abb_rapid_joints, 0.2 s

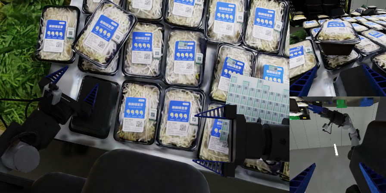R joints -12 -63 30 -94 -157 80 -25, 219 -121 274, -14 99 0, -99 -14 0, 103. L joints 17 57 -37 -116 90 -28 143, 334 218 107, 91 -31 -26, -32 -95 3, 103. Camera 143 -12 1122, 17 4 -98, 21 -98 0
T_ROB_R: MoveAbsJ [-12.4,-63.5,30.2,-93.9,-157.0,79.9,-24.7], vmax, fine, tool0;
T_ROB_R: g_MoveTo 102.6;
T_ROB_L: MoveAbsJ [17.4,56.5,-37.2,-116.5,89.7,-27.9,143.1], vmax, fine, tool0;
T_ROB_L: g_MoveTo 102.7;

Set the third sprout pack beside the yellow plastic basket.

T_ROB_R: g_MoveTo 103.4;
T_ROB_L: MoveAbsJ [16.5,56.8,-37.0,-115.8,90.1,-27.2,143.1], vmax, fine, tool0;
T_ROB_L: g_MoveTo 103.4;
